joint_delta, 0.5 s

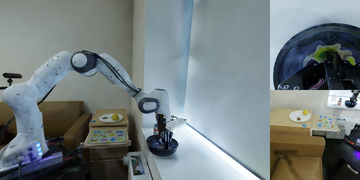R joints -39 48 -11 -88 7 141 -128, 475 -555 70, 1 -11 -99, -96 27 -4, 11. Camera -204 -851 506, 79 60 -13, 61 -79 0

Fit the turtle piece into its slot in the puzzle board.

R554366476398493457592489
